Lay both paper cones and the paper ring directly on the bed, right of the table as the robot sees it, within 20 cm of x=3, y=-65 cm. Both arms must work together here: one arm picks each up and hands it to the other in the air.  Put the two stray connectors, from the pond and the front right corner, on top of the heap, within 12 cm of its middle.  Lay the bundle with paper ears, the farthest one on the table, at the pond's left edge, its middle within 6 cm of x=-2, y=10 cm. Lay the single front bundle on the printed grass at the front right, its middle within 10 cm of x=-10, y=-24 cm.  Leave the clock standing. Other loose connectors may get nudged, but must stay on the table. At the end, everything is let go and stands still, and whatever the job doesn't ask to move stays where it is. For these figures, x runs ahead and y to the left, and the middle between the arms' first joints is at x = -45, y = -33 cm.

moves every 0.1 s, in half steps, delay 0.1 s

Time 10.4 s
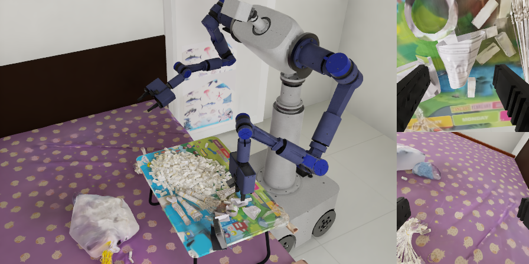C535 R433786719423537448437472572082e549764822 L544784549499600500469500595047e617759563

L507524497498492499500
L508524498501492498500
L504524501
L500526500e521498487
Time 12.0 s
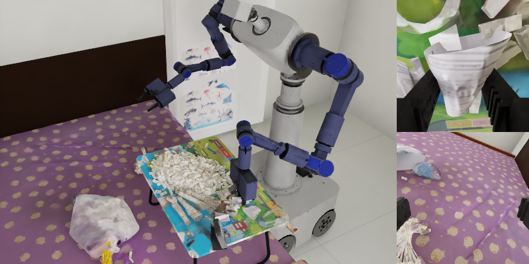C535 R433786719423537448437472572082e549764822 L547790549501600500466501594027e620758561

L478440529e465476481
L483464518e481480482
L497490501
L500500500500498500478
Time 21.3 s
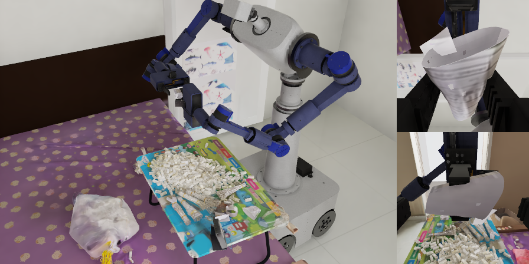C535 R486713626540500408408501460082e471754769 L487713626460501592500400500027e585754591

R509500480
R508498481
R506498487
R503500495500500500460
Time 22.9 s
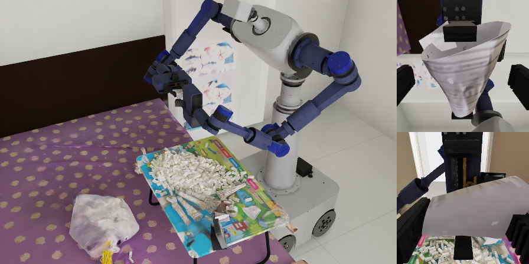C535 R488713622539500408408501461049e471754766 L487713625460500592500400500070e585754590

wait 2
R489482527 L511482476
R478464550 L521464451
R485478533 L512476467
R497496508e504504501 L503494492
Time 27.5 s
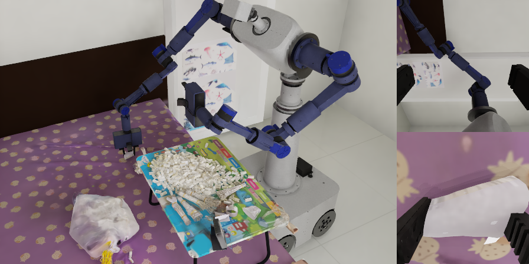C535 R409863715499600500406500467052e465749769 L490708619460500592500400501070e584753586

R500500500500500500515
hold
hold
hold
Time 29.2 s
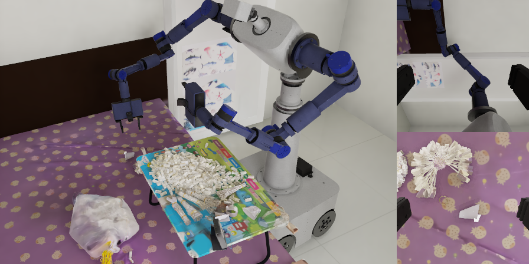C535 R420810702515592463406501465081e461743797 L490708619460500592500400501070e584753586

R531438465466500486500
R517466482481500492500
R504494498
hold
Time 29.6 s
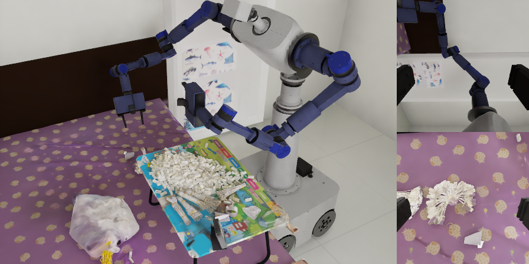C535 R424802697520584450406501465081e463743801 L490708619460500592500400501070e584753586

hold
L501504496497500498500e502498494
L502516489488498497500e507496476
L506532477476494493500e518492452
L510548463465492488500e526486430
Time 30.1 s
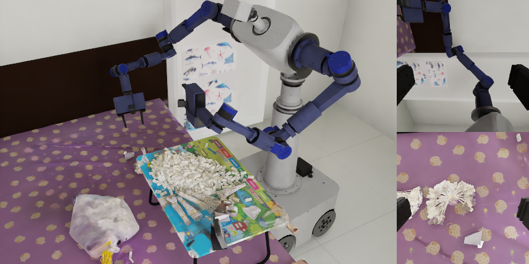C535 R424802697520584450406501465081e463743801 L491712617459510591497401510070e587751580

L515566450458490484500e534478414
L522584435450488481500e545472402
L532600420444488476500e556462393
L545612402441486472500e564454391
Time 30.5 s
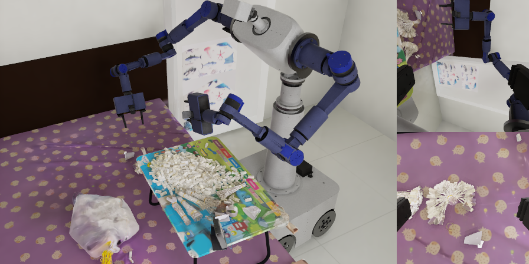C535 R424802697520584450406501465081e463743801 L495729604457548577480412544070e596746561

L556620386443484471500e575448396
L573628371443482466500e583442402
L590624363446480466500e588440413
L609622357448482462500e592438422
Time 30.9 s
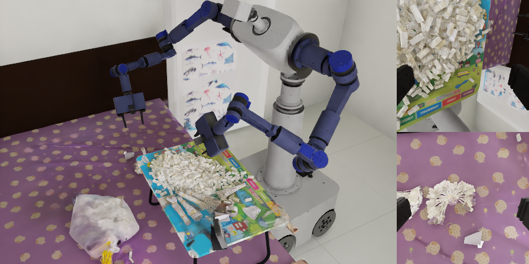C535 R424802697520584450406501465081e463743801 L511756578466584543455446571070e613734541

L622614360455482462500e591438434
L626596368460482466500e589442447
L630584380465482469500e586448459
L621566401475484473500e573456470
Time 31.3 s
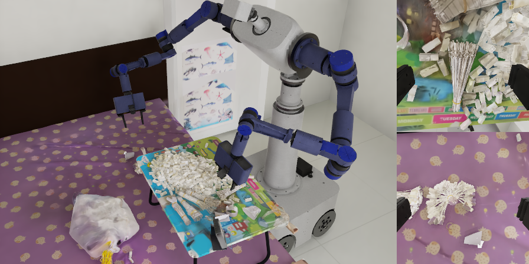C535 R424802697520584450406501465082e463743801 L537778551487598511435483574070e630723529

L607550420480488477500e561464478
L579534445485492483500e543472486
L546518468492494490500e526484494
L515506488e511496498
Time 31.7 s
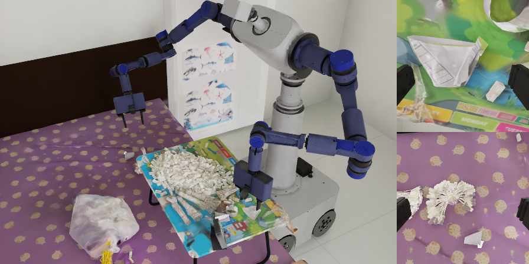C535 R424802697520584450406501465082e463743801 L555787538500600500429500570070e640716525

hold
hold
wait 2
L507510500499504502500
L512520503501506503500
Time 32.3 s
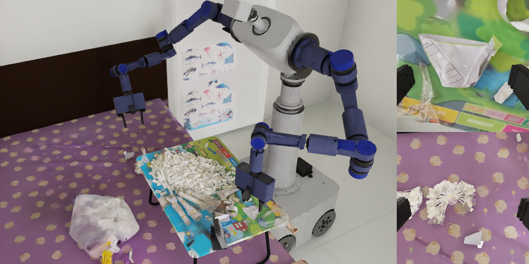C535 R424802697520584450406501465082e463743801 L555787538499600499429500571070e642716525

L514522505502506501500
L507524500
L503528499
L499526502
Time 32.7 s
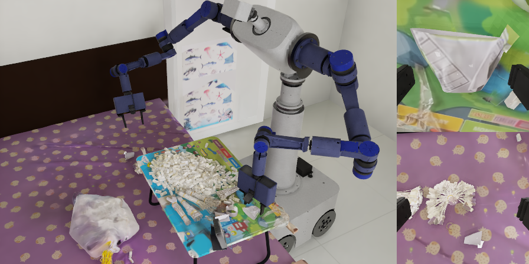C535 R424802697520584450406501465082e463743801 L557792538498600500431499572070e644717525

L500518500
L500514500
L499508502500500500460
L500502500500500500460
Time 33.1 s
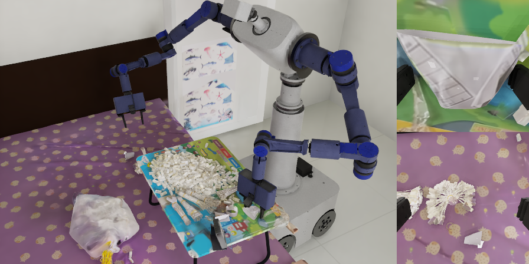C535 R424802697520584450406501465082e463743801 L557795538498600500431499572057e644718526

L500500500500500500460
L500500500500500500460
L500500500500500500460
L500500500500500500460
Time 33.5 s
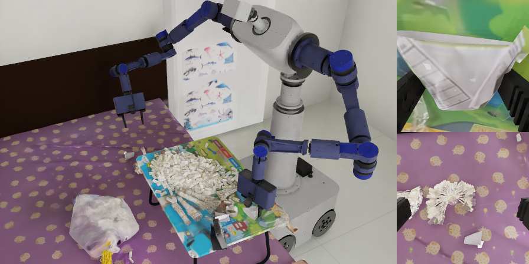C535 R424802697520584450406501465082e463743801 L557795538498600499431499572049e644718526

L500478500
L500458500
L488446514
L476440528
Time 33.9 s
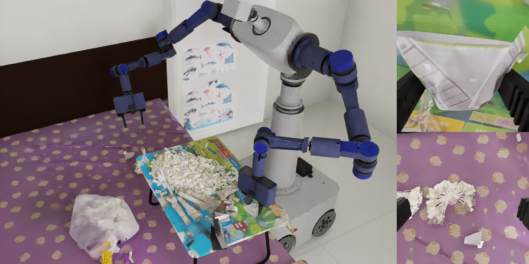C535 R424802697520584450406501465082e463743801 L557789539499600499431500572049e643717525

L483464518
L495490504
hold
hold
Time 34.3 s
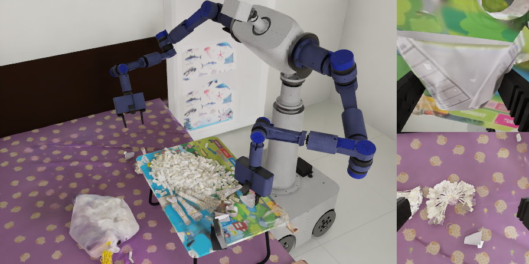C535 R424802697520584450406501465082e463744802 L554783542498600499432499573049e640716525

R512482486494500498500 L487486515507502504490
R525464474488500497500 L473472533515504510490
R537446460483500493500 L457458553523504516490
R546432449480500491500 L445446567529506517490
R550428447478498493500 L444442568531506519490
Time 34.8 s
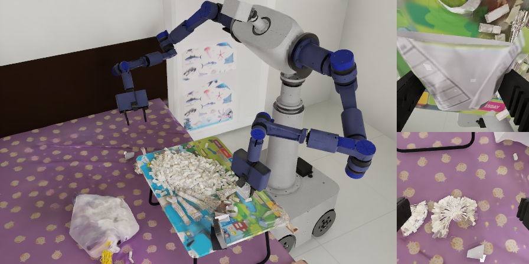C535 R431791689524577440407501464082e465745802 L546776553489598516435481573049e639716525

R550428447478498493500 L444442568531506521490
R551426446480500491500 L444442568531506521490
R550426444478500490500 L443442570531506521490
R549426446477498491500 L443442570531508519490
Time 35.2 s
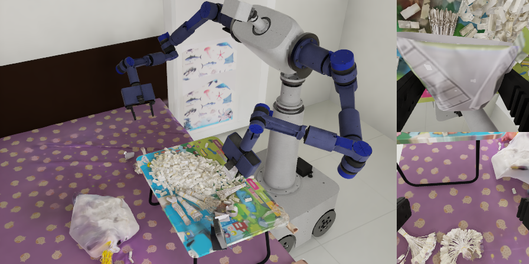C535 R442775677529564429407501463082e467748800 L534762567475589539444454568049e635718526

R550426447478500493500 L443442570531506519490
R551426446478500493500 L444442571530506520490
R551426446477498491500 L446442569531506521490
R550426447478498490500 L444442568533506520490
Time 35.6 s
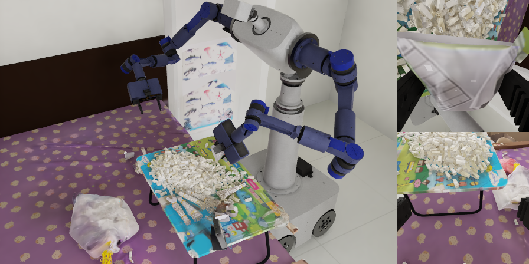C535 R453759666533549419407501462082e469752795 L521750583465572560456431557049e628722528

R550428447480500491500 L446442569531508519490
R550426444478500493500 L444442571530508520490
R550426444477498491500 L446442569531506519490
R550426447477498491500 L446442569533506520490
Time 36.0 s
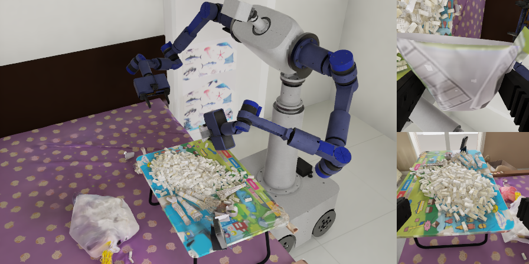C535 R464743654536533413408501462082e473756787 L509737597460550576470414541049e620728534

R550426447478500493500 L446442569531506521490
R551424446480500491500 L446442569531506519490
R551424446478498490500 L446440569531508519490
R550426447477498491500 L446440569533508520490
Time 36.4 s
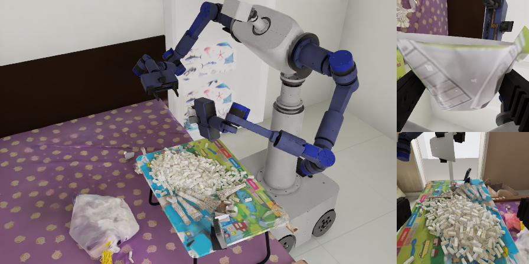C535 R475727642538515409408501461082e477760777 L497724612458525587486403521049e609735542

R550426447477500491500 L446442569533506520490
R542440456483500493500 L456452557526506515490
R534454468487500494500 L467462545519504511490
R516476484492500497500 L484482523508502506490
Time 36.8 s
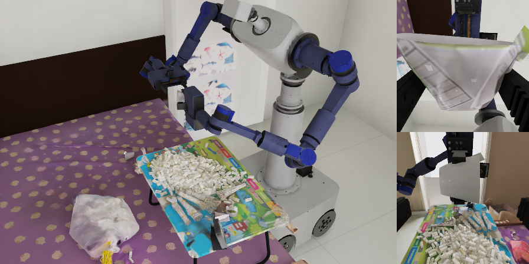C535 R484714633539501408408500461082e482763767 L487713624460502592499400502050e599740552

R505494496 L498496506
hold
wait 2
R502500489
R506502477
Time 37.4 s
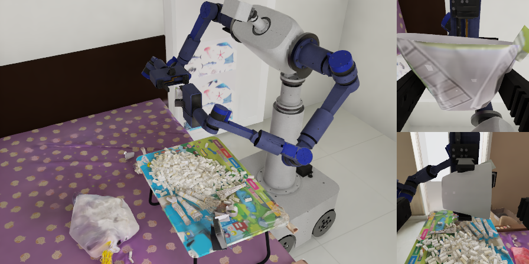C535 R485713631539500408408500461082e483763764 L487713625460501592499400501049e597741554

R508502474503498499500
R509502477
R509500477
R510500478
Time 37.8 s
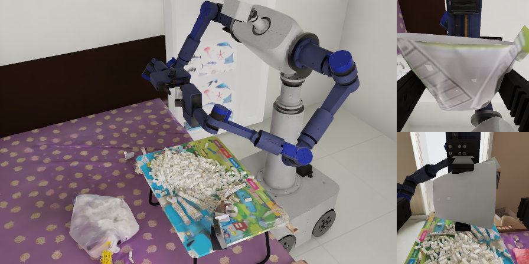C535 R486713626540501408408501460082e483762760 L487713625460501592499400501049e597741554

R509500480
R508500481
R508498484
R506498492500500500460
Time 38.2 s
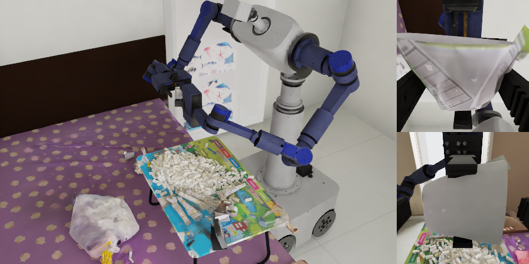C535 R488713622540501408408501460082e484762757 L487713625460501592499400501049e597741554

R501500498500500500460
R500500500500500500460
R500500500500500500460
R500500500500500500460
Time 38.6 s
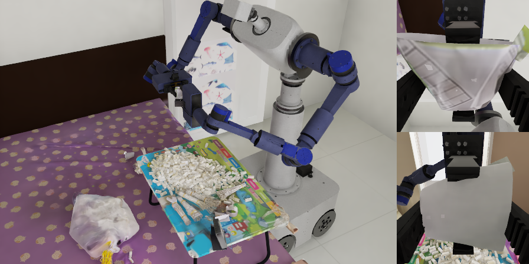C535 R488713622540501408408501460048e484762756 L487713625461501592500400501049e597741554

R500500500500500500460
R500500500500500500460
L500500500500500500526
L500500500500500500526
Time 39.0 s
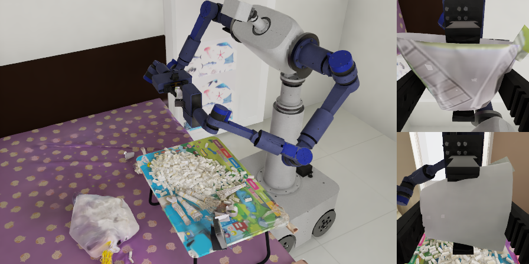C535 R488713622540501408408501460048e484762756 L487713625460501592500400501054e597741554

L500500500500500500520
hold
hold
hold
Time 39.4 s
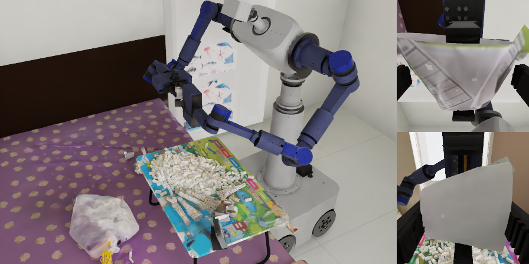C535 R488713622540501408408501460048e483762757 L487713625460501592500400501074e598740553

hold
R489482524 L510482475
R479464549 L519464450
R485478533 L512476467
R496496507 L503494492
hold
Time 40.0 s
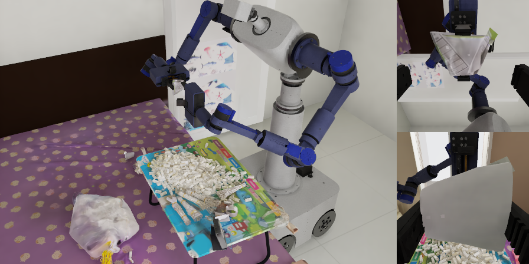C535 R486708628540500408408501460048e480761761 L489708618460501592500400501074e599739551

hold
R496534502508500506490e495500511
R480624511531500519490e477492540
R452732542560500533490e454478575
R413814600585502543490e439464604
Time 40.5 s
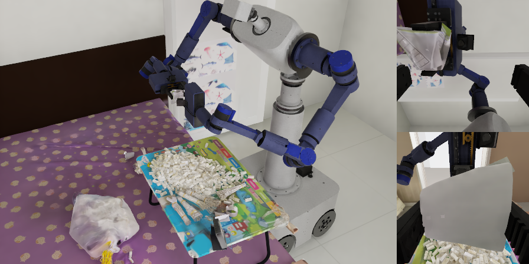C535 R481735632538527412408498460048e476758768 L489708618460501592500400501074e599739551

R438696577554502527490e463476565
R414698627561504527490e463466572
R353784741598506540490e446440611
R395680676567504526490e467458574
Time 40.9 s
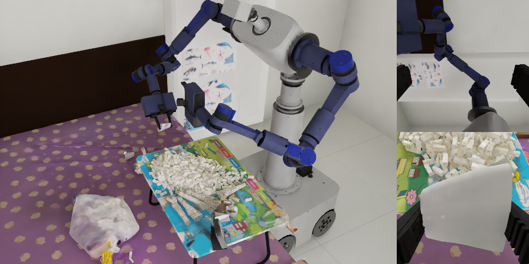C535 R458792666521581445408497461048e467750786 L489708618460501592500400501074e599739551

R392630698562508523490e474456570
R357650792585510528490e470438594
R409586695554508517490e483458561
R437540646537506513490e488468543
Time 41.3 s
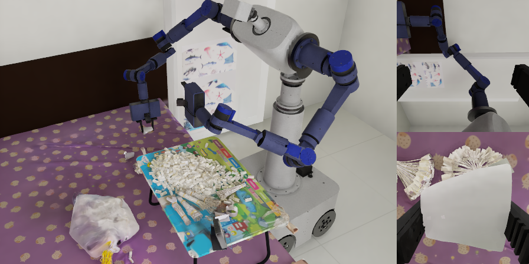C535 R436815709505599485406499465048e461741802 L489708618460501592500400501074e599739551

R443532638535506512490e491470538
R470514569518504505490e495484518
R495502511
hold
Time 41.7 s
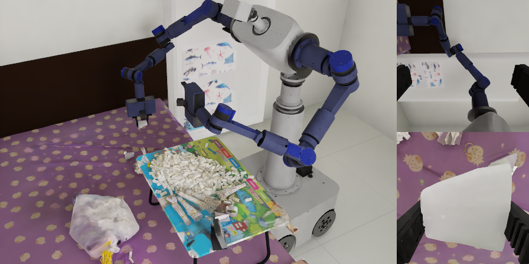C535 R429819726500600500405500468048e460737806 L489708618460501592500400501074e599739551

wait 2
R497516498e504506498
R486562493497500501490e514526483
R480614491496502499490e527546470
R487648501e537558460
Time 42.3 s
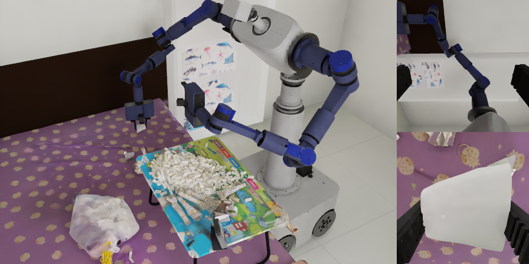C535 R426832724500600498405499468048e463742803 L489708618460501592500400501074e599739551

R500658514502500501490e541558458
R515638520e539548464
R518588517503500499490e526532476
R508534506e509512487
